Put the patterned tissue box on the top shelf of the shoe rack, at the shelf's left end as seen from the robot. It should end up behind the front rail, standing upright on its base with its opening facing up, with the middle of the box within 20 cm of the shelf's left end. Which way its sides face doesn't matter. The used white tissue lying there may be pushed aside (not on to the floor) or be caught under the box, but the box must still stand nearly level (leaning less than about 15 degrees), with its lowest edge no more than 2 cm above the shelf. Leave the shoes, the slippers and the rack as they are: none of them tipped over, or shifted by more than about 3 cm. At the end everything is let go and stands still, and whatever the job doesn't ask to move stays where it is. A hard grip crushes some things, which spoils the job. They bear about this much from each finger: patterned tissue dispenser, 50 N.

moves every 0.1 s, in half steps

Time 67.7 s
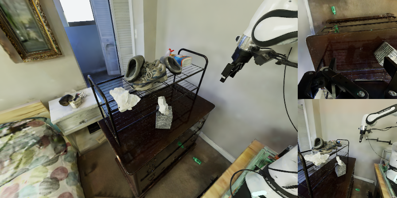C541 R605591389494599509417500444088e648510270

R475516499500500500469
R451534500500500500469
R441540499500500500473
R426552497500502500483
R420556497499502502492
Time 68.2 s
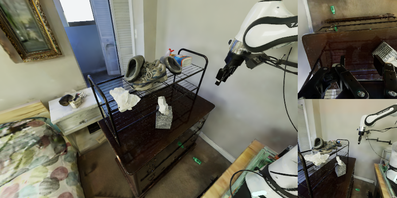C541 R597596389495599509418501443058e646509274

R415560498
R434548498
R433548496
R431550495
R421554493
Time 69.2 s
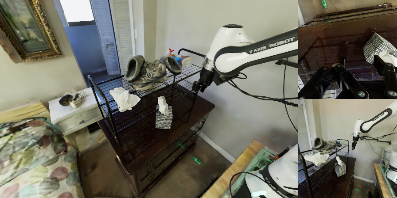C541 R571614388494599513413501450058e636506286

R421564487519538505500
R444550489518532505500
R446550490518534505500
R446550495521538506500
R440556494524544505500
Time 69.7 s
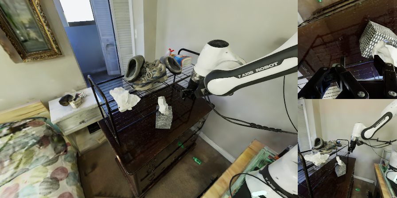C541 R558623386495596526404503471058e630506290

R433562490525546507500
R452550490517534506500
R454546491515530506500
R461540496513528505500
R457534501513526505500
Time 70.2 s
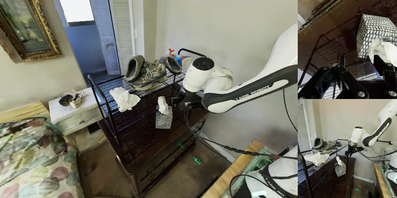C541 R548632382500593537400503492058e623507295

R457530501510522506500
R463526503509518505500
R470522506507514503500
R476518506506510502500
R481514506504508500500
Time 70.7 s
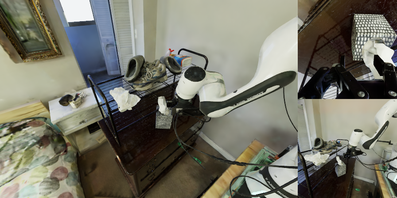C541 R542637381500591542400500501058e619509301

R483512506504508500500
R485510505505508498500
R488510504503508497500
R490510505503508497500
R493506506503506497500
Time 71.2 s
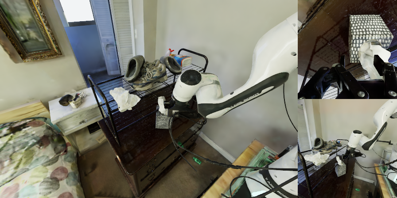C541 R539639381500591543400498505058e617509304

R498502506504504495500
R502500507502502494500
R502498505502502494500
R502496505
R503496503
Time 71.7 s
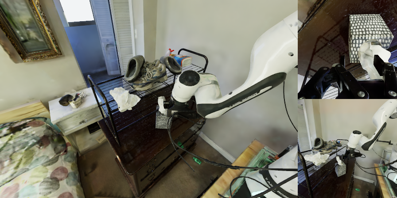C541 R539640381501590543400499505058e616510305

R501498503
hold
hold
hold
hold
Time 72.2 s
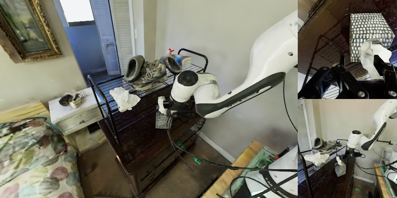C541 R539640381503590543400501506058e616510306

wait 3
R502524518506500500500
R502548533513500501500
R502552533511500500500
R501568541513500501500
R497572546517500500500
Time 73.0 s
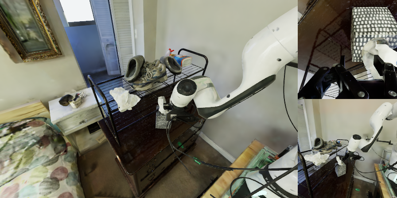C541 R540646387504586551400501505058e613512312

R495570547519500501500
R495568541517502500500
R493560536513502501500
R492550531508500501500
R494542526506500500500
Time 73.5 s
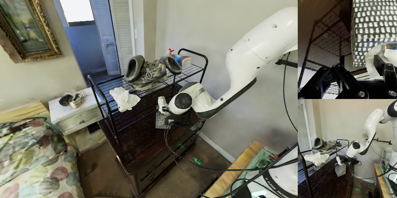C541 R540656394504580560400500506058e607518322

R498530516
R499526513
R499524508
R502522507
R502524507
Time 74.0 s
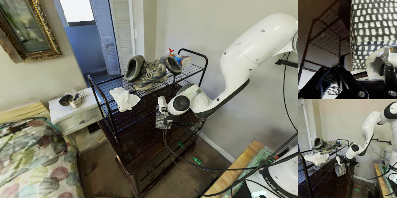C541 R539660398504578562400500507058e605521326

R504524506
R504524506
R503520503
R503516499
R501512496
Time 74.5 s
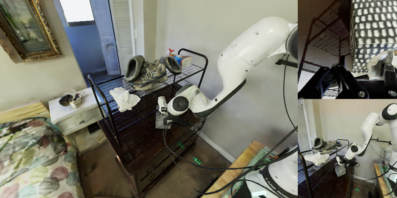C541 R539662400504578562400500507057e604523328

R502508494
R503508493
R505508493
R505506493
R503506493
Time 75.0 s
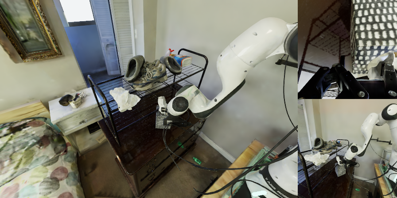C541 R539663399504578562400500507057e604523328

R503504493
R502502494
R502500494
R502500494
R502500494
R502500494
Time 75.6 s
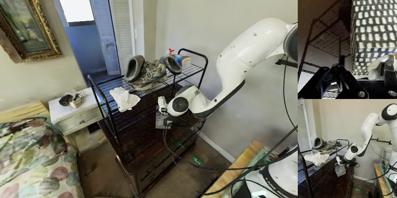C541 R539664399504579561400500506057e604523328

R501498496
hold
R502496501
R502496501
R502496501
R502496501502500501460
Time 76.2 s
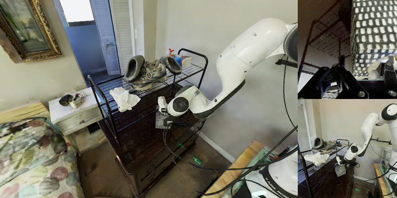C541 R539664399504579561400500506056e604523328

R502496501502500501460
R502496501502500501460
R502496501500500500460
R502496501500500500466
R502498501500500500474
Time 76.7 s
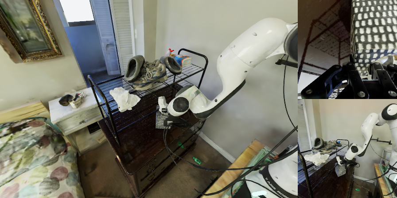C541 R539664399504579561400500506026e604523328

R502498501500500500475
R500496500500500500475
hold
hold
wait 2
R509500482
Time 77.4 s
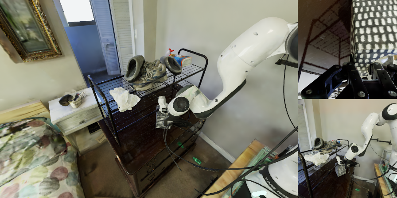C541 R540663399504579561400500506026e604522327

R518502464
R530500439
R538496422
R532496429
R534492423
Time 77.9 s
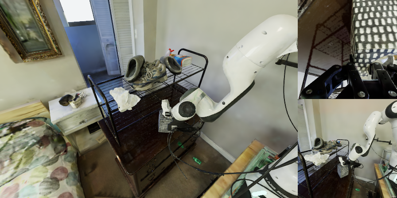C541 R545664389504580560400500506026e606519323

R536490417502496501490
R538486412
R528486433
R506450434504490501490
R482414435504484501490
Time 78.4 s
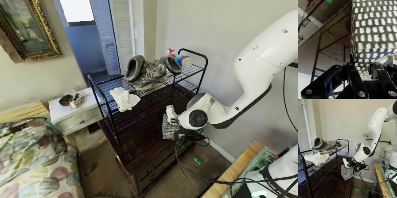C541 R550662375502580560400500503026e610514314

R458376437506476502490
R446350441506470500490
R440338445507466498490
R440336449507462498490
R442338450505460498490
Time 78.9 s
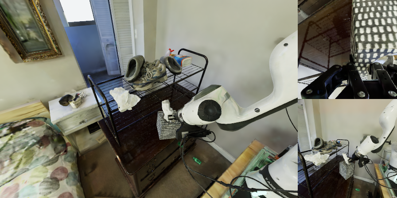C541 R539638365490580560401499485026e621508294

R445342449505458498490
R445346449503458497490
R445348449503458499490
R442352450503458499490
R440354449503458499490
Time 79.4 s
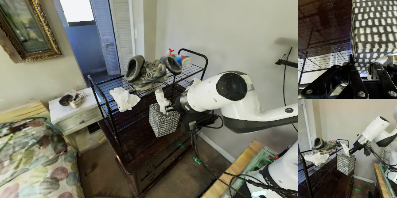C541 R527611356475578557408499461026e637507278

R440358449501460496490
R438356450501462496490
R434356455500468494490
R430358458501472492490
R420364469499480491490
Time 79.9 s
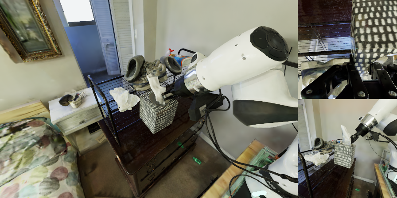C541 R516584347461576551419497442026e649509275

R410370477497486490490
R407388492497492490490
R401406501496494488490
R405434507496496488490
R409452508494498487490
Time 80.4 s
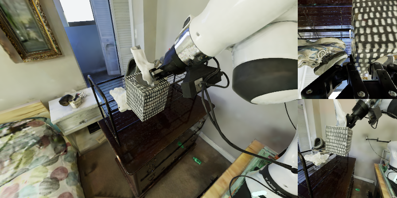C541 R504563346458575551421498438026e646508279

R430478503494498489490
R449494500494498489490
R467504498494498489490
R476508495494498489490
R481508493495498490490
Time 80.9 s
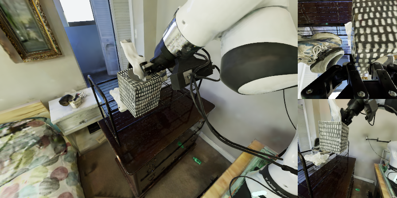C541 R499560347459576550421498438026e640507281

R481508493495498490490
R481506493497498492490
R484504496498500495490
R489500500
R497498503
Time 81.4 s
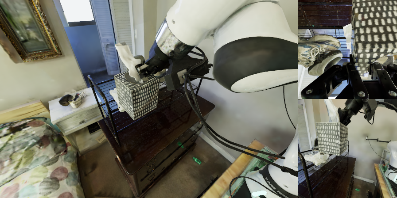C541 R496561346462579548422500438026e637506283

hold
R506498500
R506498500
R506500500
R506500500
R506500500
R506500500
R506500500
R506500500
R506500500
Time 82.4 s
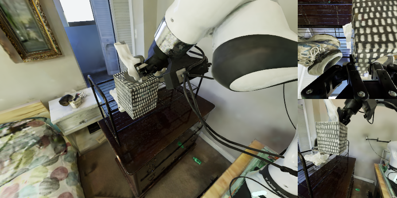C541 R496561346462579549422500438026e637506283

R506502500
R506504500
R504504500
hold
hold
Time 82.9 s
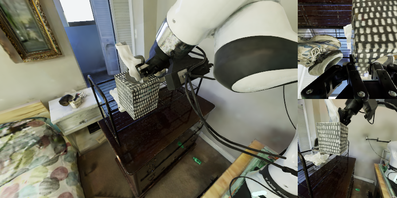C541 R497561346462579549422500438026e637506283

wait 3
R480500524
R460500549
R453500555
R433500569
R417500577
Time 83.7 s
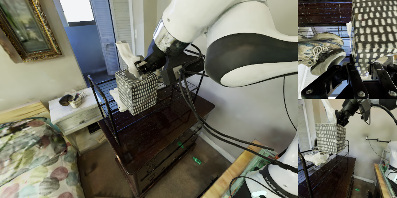C541 R495561352463579549420500440026e633506285

R407498587503496503490
R421498568
R417498571
R416498575504496501490
R410496584506496502490
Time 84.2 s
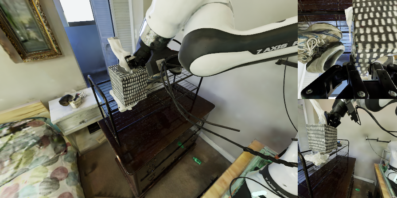C541 R486562363462579549420499440026e623507291

R422496571506496500490
R418500576506496500490
R414502579506496502490
R409500587506498502490
R423502573506498502490
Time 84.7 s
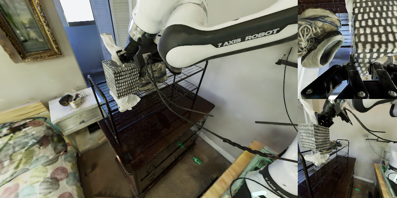C541 R477561375462578550420499441026e613510299

R420504576506498500490
R416504579506496500490
R412502586506496500490
R424504571506498500490
R422508575
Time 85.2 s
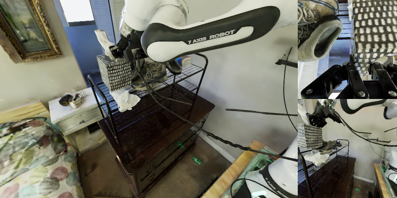C541 R467561387461577551419498441026e602514306

R420510576
R416508586
R429510569
R430518565503498497490
R432524562
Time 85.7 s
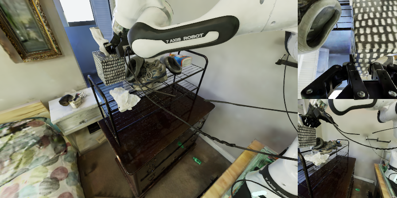C541 R458561398460575553419499441026e592522314

R430526561
R428528565
R428548565
R428566565501498498490
R432578560
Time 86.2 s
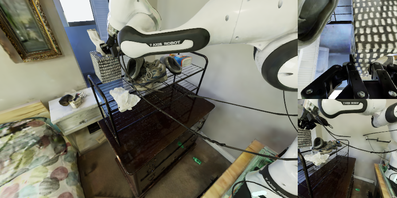C541 R451566409461575553419499441026e583533320

R442582546
R452576531
R461564517
R469552509
R472538506
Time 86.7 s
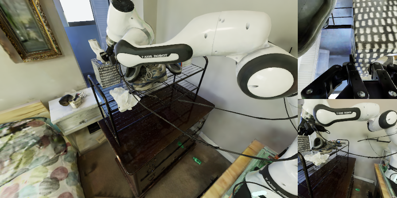C541 R447577414462576552419500442026e577541324

R475534503
R475534503
R476536502
R478538500
R478540500
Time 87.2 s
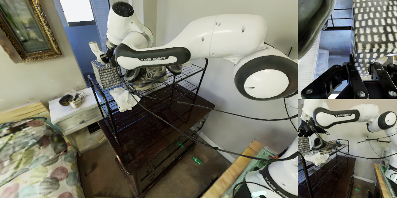C541 R446579415461576552419500441026e576542325

R481538499
R482534497
R482528495
R485526494
R485524494
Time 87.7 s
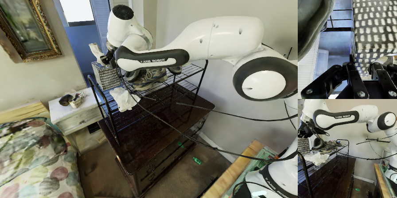C541 R445581415461576552419500441026e576543325

R485524494
R487522495
R491516496
R494506498
hold
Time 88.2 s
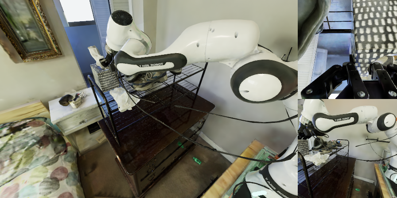C541 R443584415460575553420500440026e575545325

hold
hold
R502500501500502500540
R502500501500502500540
R502500501500502500540
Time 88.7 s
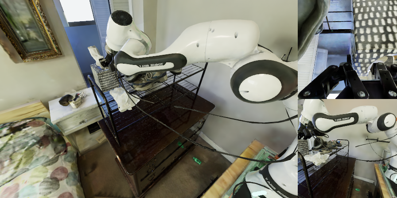C541 R443584415460575553420500440040e574545325

R502500501500500500540
R502500501501500498540
R502500501501500498535
R502500501501500498526
R502500501501500498517
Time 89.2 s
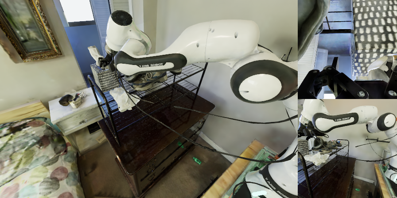C541 R443584415460575553420500440085e575544325

R502500501500500500508
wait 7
R513476482
R526452465
R543422444
R556404425
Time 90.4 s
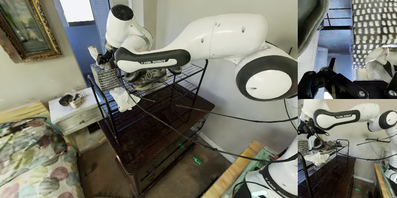C541 R445577412460574554420499440089e577540323

R564402415
R571410414
R569428421496502494500
R565444431497502492500
R550470448496502494500
